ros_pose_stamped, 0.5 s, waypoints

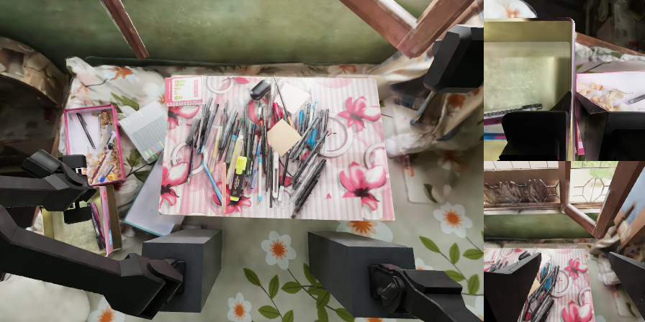R 353 -229 372, 76 1 -65, -1 -100 -2, 86. L 197 581 -42, 0 58 -81, 98 17 12, 1. Camera 147 60 634, 21 3 -98, 1 -100 -3
right_pose: {position: {x: 0.3527, y: -0.2288, z: 0.3722}, orientation: {x: -0.908, y: 0.006, z: -0.418, w: 0.008}}
right_gripper: {position: 0.0860}
left_pose: {position: {x: 0.1967, y: 0.5807, z: -0.0417}, orientation: {x: -0.597, y: -0.742, z: -0.237, w: 0.193}}
left_gripper: {position: 0.0011}

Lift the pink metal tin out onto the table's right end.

right_pose: {position: {x: 0.3527, y: -0.2291, z: 0.3726}, orientation: {x: -0.908, y: 0.006, z: -0.419, w: 0.007}}
left_pose: {position: {x: 0.1919, y: 0.5707, z: -0.0117}, orientation: {x: -0.603, y: -0.740, z: -0.230, w: 0.190}}
left_gripper: {position: 0.0000}
